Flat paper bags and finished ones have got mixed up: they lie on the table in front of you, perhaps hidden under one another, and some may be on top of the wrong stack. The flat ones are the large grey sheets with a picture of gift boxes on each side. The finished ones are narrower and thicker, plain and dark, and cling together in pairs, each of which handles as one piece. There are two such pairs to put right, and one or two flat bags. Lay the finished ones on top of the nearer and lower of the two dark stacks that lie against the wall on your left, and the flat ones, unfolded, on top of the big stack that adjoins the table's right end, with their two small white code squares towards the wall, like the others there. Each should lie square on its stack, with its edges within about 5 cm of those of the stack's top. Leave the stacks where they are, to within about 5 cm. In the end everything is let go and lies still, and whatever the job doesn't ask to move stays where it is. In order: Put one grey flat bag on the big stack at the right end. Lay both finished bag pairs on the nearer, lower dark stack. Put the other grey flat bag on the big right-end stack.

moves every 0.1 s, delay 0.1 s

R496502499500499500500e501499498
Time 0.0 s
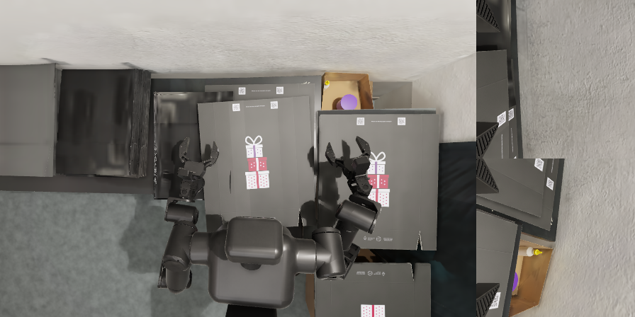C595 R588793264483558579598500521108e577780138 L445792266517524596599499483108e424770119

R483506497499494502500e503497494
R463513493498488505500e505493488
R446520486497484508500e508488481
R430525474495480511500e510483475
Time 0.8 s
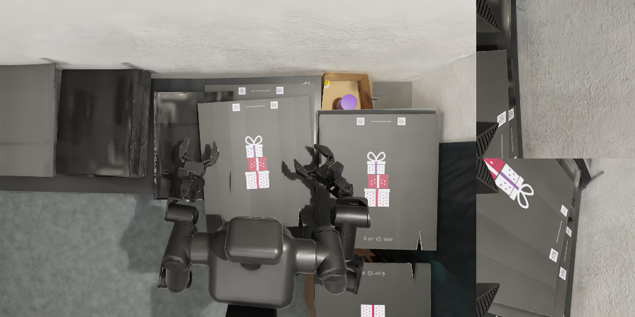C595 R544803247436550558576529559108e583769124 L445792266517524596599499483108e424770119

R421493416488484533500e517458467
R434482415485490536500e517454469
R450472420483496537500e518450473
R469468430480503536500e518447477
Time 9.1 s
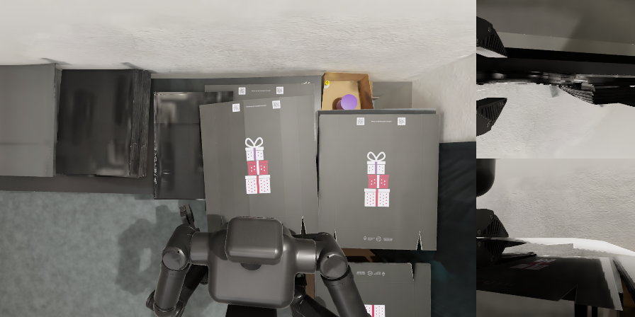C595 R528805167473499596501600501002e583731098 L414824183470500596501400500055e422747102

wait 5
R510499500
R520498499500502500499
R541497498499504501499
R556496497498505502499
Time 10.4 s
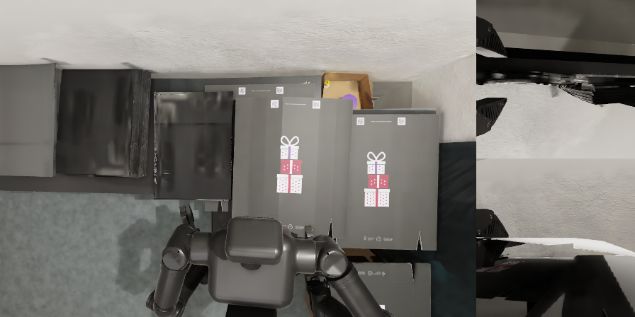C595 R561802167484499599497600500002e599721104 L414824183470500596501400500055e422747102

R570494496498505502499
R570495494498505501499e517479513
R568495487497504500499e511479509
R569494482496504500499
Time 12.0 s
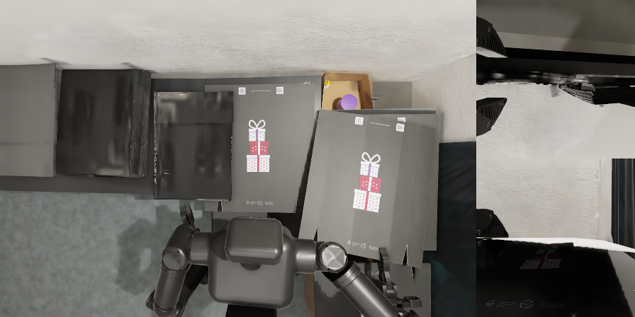C595 R632795148497517599497599483002e610705112 L414824183470500596501400500055e422747102

R502500499
hold
hold
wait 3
R502501500499500500518
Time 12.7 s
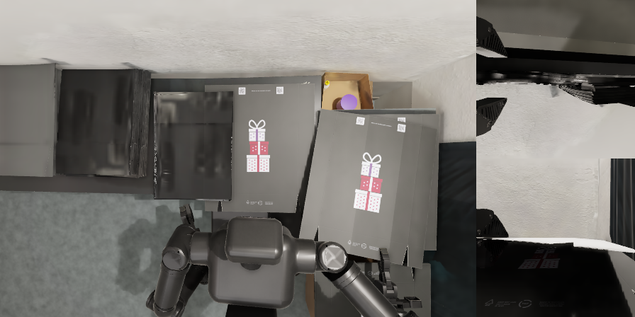C595 R633795147498517599497598483002e610705112 L414824183470500596501400500055e422747102

R504501500498500500518
R512504500496500500522
R518506500494500500512e497499498
R525511502491500499513e499501498
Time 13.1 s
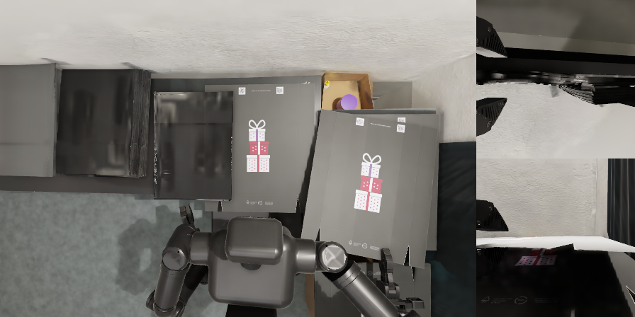C595 R636796147498521598497598478021e611705113 L414824183470500596501400500055e422747102

R532512502491501497509
R533515503490501498511
R532518503489500499507
R529521503487499498508
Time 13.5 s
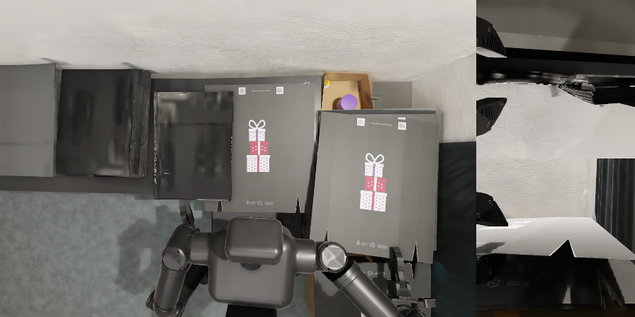C595 R648802147500535594498594465034e613706115 L414824183470500596501400500055e422747102

R528525503485499498505
R523522498486499499500
R519520493487498499500
R511513480491499499500
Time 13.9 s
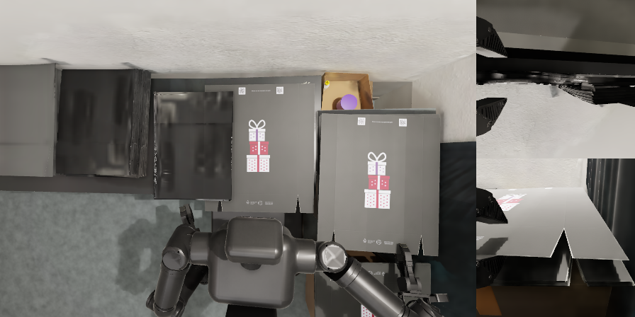C595 R658811146500553585500585447040e618707120 L414824183470500596501400500055e422747102

R505507470496500499500
R501502463
R500500462
R495493467
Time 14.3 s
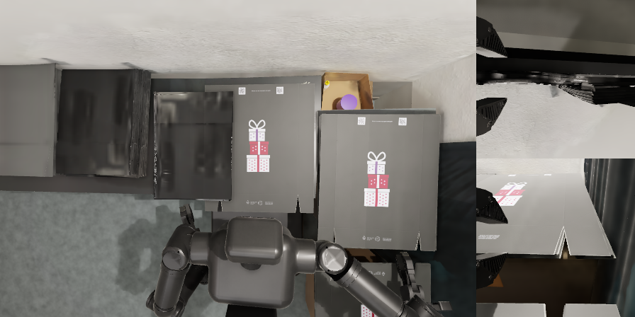C595 R660813135500558582501582442040e618711120 L414824183470500596501400500055e422747102

R491486473
R491484483
R492485490
R495491497
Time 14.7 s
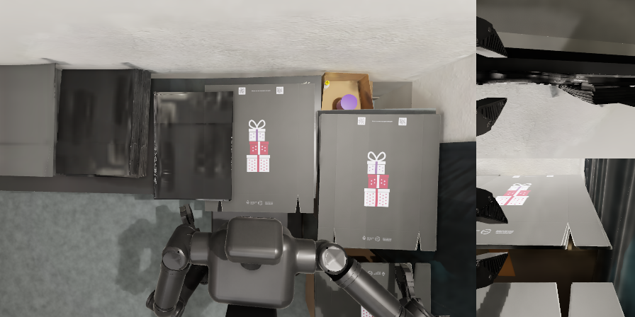C595 R657808125500558581501581442040e615711117 L414824183470500596501400500055e422747102

R498496499e496498496
R500500501
hold
hold
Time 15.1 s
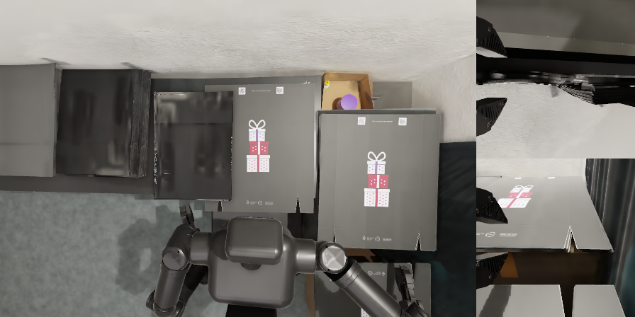C595 R656806125500558581501581442040e614709116 L414824183470500596501400500055e422747102

hold
hold
L504500505500503500491
L508500509500507500491
L515500518500512500488
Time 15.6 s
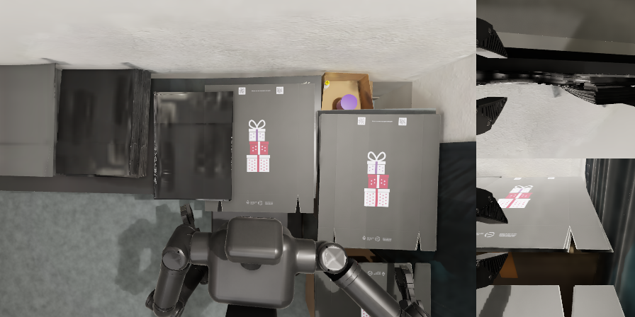C595 R656807125500558581501581442040e614709116 L415824184473499596502400500051e420747103

L520501524500516500493
L517500521500513500500
L512500515500509500500
L507500507500505499460
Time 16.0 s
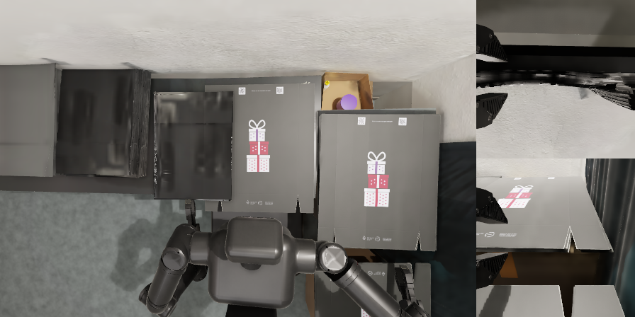C595 R656807125500558581501581442040e614709116 L422825191491500600502400500043e414748106

L502499503500502499460
L500500500500500500467
L500502499499499500482
L500502499499499500482
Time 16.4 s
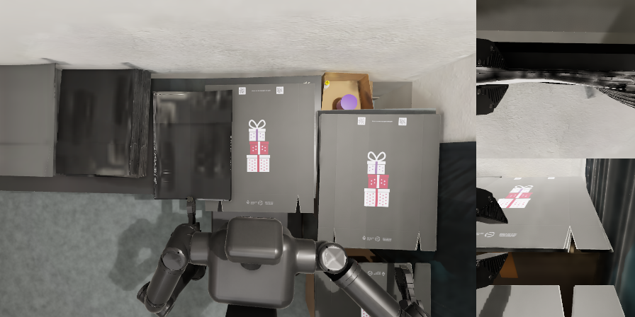C595 R656807125500558581501581442040e614709116 L423824193495499600502400499019e412748107

L500502499499500500482
L500501494
L500500489
L500499479
